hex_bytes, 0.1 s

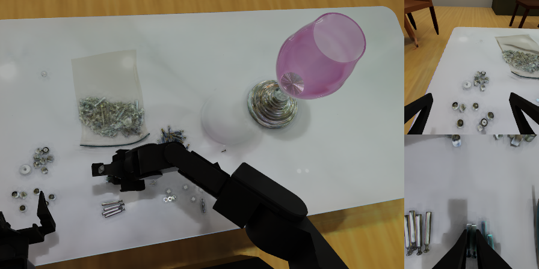R -76 897 160, -56 82 -10, -18 0 98, 11. L -264 795 85, -19 36 91, 98 -2 21, 99. Camera 920, 17 94 31, 98 -18 0

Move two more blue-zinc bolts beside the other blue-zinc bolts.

7F8805815800800800FFF80080080080080080002B
